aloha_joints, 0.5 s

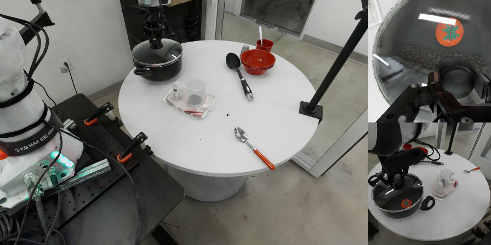R joints 24 36 0 -108 -1 143 19, 578 256 156, -1 0 -100, -11 99 0, 46. Camera 49 -466 604, 45 48 -76, 69 -72 -4
[0.417, 0.628, -0.004, -1.881, -0.020, 2.499, 0.324, 0.52]

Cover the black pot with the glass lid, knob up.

[0.416, 0.651, -0.004, -1.875, -0.019, 2.516, 0.325, 0.06]
